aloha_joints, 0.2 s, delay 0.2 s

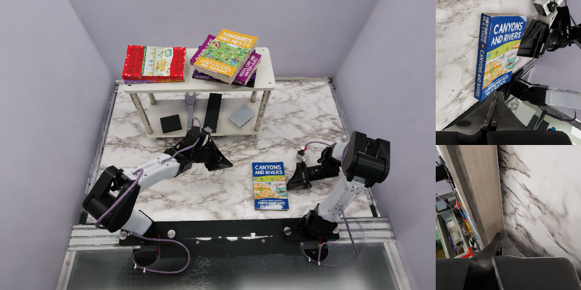R joints -24 110 43 -54 -53 -38, 174 -248 13, 3 86 -50, -2 -50 -86, 0. L joints -38 85 44 2 28 -70, 235 -5 118, 26 -78 -57, 19 -54 82, 0. Camera -146 52 945, 49 -2 -87, -3 -100 0
[-0.656, 1.491, 0.769, 0.039, 0.480, -1.217, 0.00, -0.420, 1.915, 0.750, -0.949, -0.933, -0.657, 0.00]

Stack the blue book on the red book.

[-0.754, 1.720, 0.739, 0.278, 0.657, -1.097, 0.00, -0.420, 1.915, 0.750, -0.949, -0.933, -0.657, 0.00]
